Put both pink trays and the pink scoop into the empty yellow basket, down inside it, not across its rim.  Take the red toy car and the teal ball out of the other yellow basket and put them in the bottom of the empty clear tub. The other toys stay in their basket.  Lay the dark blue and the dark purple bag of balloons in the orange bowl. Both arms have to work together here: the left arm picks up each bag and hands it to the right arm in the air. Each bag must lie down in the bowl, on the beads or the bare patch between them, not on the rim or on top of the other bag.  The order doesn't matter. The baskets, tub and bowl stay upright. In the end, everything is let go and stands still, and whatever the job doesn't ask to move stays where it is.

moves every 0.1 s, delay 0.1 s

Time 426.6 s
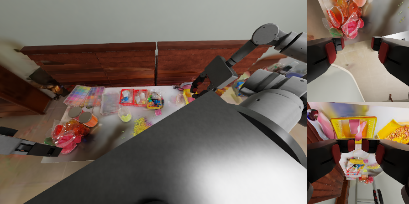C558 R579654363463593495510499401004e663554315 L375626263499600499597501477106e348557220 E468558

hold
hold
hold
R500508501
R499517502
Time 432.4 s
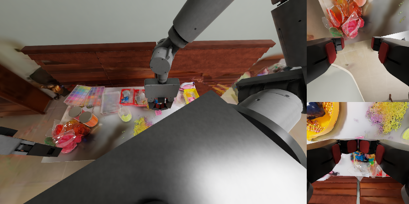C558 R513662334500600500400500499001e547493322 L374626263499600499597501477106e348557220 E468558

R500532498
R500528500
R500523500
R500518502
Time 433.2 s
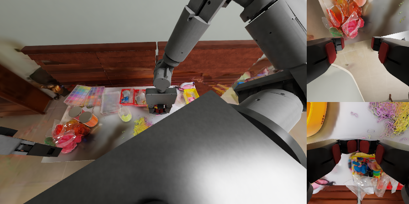C558 R513678334500600500400500499001e537504325 L374626263499600499597501477106e348557220 E468558

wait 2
R499501500
R498501500
R498501500
hold
R499501500
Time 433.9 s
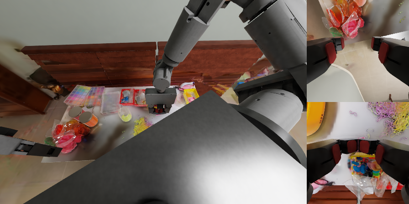C558 R513678335500600500400500499001e537504325 L374626263499600499597501477106e348557220 E468558

R500502500
R500503499e502503506
R500503500e502503506
R500503500
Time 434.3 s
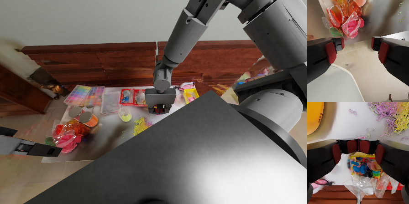C558 R513679335500600501400500499001e536505326 L374626263499600499597501477106e348557220 E468558

R500503500
R499503499
R500500500
R500500500
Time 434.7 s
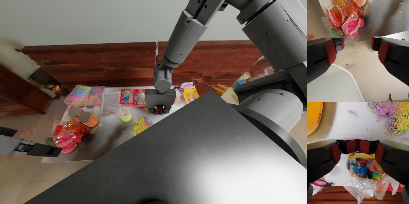C558 R512680335500600500400500499001e536506326 L374626263499600499597501477106e348557220 E468558

R500500500
R500499500
R500498500
R499497500
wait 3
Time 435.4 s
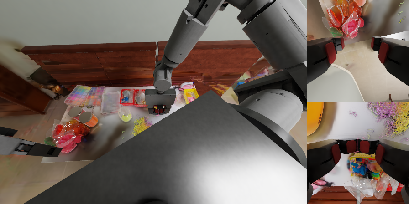C558 R512680334500600500400500499001e537505326 L374626263499600499597501477106e348557220 E468558

hold
R500502500
R500503500
R503503499500497500500
R505502498500494500500
R511501498500487500500
R517501498500480500500
R518501500500478500500
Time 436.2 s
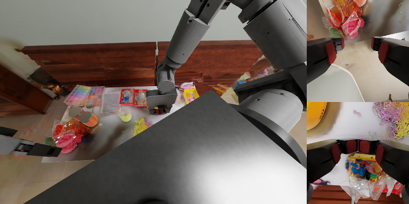C558 R514680334499600501401499485001e537505327 L374626263499600499597501477106e348557220 E468558

R516500501500478500500
R514500504500477500500
R513500506500477500500
R512500507500477500500
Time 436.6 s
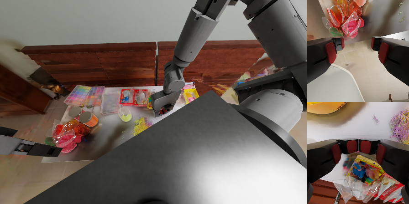C558 R521680335499600500412500453001e541504329 L374626263499600499597501477106e348557220 E468558

R511501508500477499500
R510501510500478499500
R510500510500478500500
R510500511500477500500
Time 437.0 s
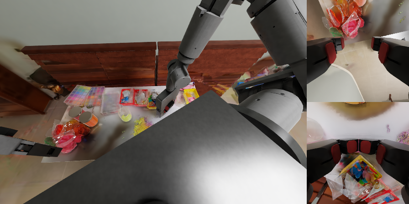C558 R525680339500600500432500427001e545504334 L374626263499600499597501477106e348557220 E468558

R509501512500477500500
R508501514500478500500
R507500515500478500500
R507500518500477500500e518504515
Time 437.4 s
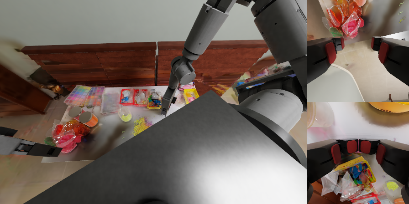C558 R529680344500600500460500408001e552505340 L374626263499600499597501477106e348557220 E468558

R507501520500477500500e519505516
R506501521500481500500
R506501521500483500500
R505500521500487500500
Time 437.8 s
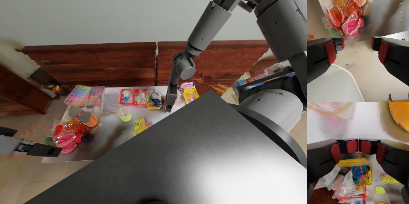C558 R531680352500600500490500400001e560507347 L374626263499600499597501477106e348557220 E468558

R505500519500490500500
R503501511500495500500
R501501502
hold
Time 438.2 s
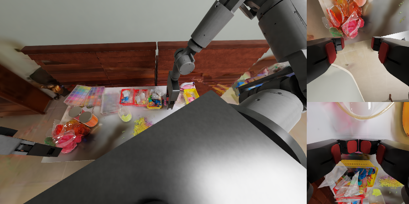C558 R533680358499600500502500400001e568510352 L374626263499600499597501477106e348557220 E468558

hold
R500500510500499499500
R500501520499498499500
R500502524499498500500
R502502524500498500500
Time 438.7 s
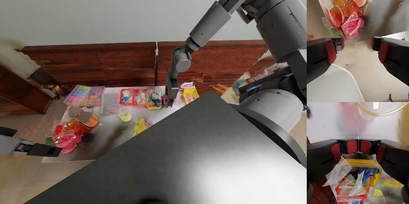C558 R532680364500600500505500400001e570513355 L374626263499600499597501477106e348557220 E468558

R500501525500497500500
R500501526499497499500
R500502525499497499500
R500502524
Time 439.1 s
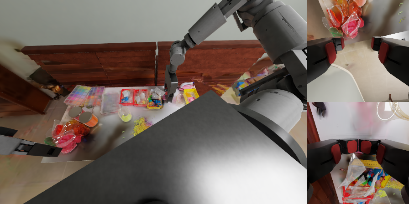C558 R532680373500600500509500400001e574518359 L374626263499600499597501477106e348557220 E468558

R499501525500498500500
R499502525500497500500
R499502525
R499502525500498500500
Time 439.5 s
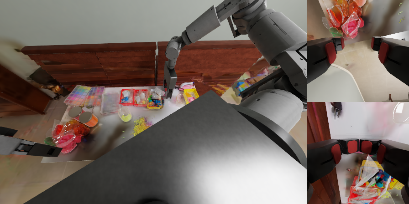C558 R531680385501600500513500401001e576524362 L374626263499600499597501477106e348557220 E468558

R499501523500498500500
R499501521500498500500
R500502511
R500501502
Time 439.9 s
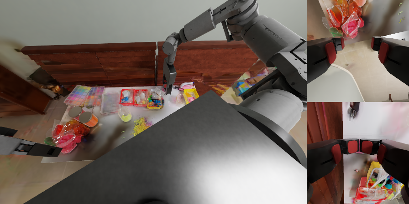C558 R531681395500600500516500401001e576528364 L374626263499600499597501477106e348557220 E468558

hold
hold
R500493500
R500484500500501500500
R500486500499515500500
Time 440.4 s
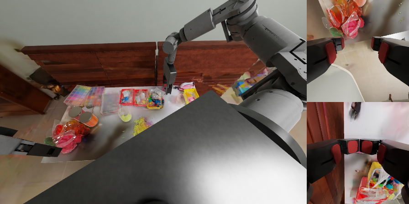C558 R531680395501600500516500401001e576528363 L374626263499600499597501477106e348557220 E468558

R498490502500528500500
R497491502500534500500
R498490502500535500500
R498493502500536500500
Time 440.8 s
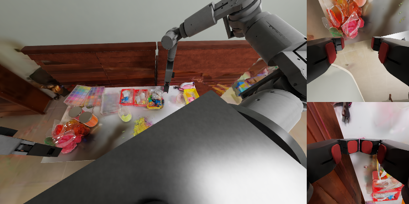C558 R531675395501600499476499403001e574525362 L374626263499600499597501477106e348557220 E468558

R498497501500537500500
R498500501500537500500e485493493
R499500501500536500500e484493492
R498500501500536500500
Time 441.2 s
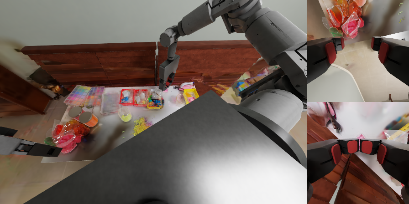C558 R531674395501600498429499430001e570522360 L374626263499600499597501477106e348557220 E468558

R498501500500537500500
R498501500500537500500
R499501500500536500500
R499504500500526500500
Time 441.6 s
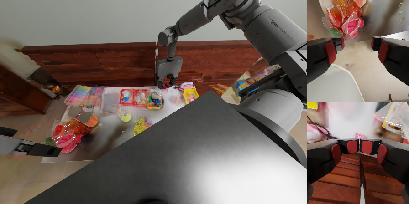C558 R530674395500600498403500477001e565521358 L374626263499600499597501477106e348557220 E468558

R499507500500517500500
R499511500500508500500
R500515500
R500510499
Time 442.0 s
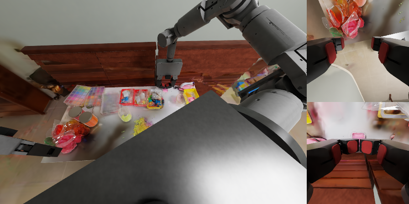C558 R529677396500600499400500498001e563522357 L374626263499600499597501477106e348557220 E468558

R500504500e495501498
hold
hold
hold
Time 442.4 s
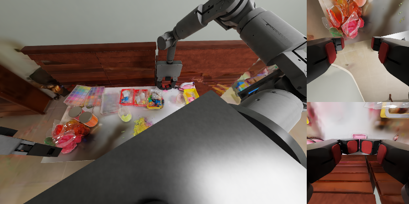C558 R530679395500600498400500498001e561523357 L374626263499600499597501477106e348557220 E468558

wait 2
R500500499
R499501499
R498501499
R499501498
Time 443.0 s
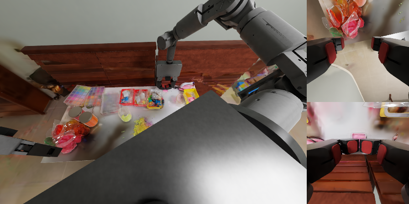C558 R529679396500600499400500498001e561523357 L374626263499600499597501477106e348557220 E468558

R500502499
R501503500
hold
R500502500
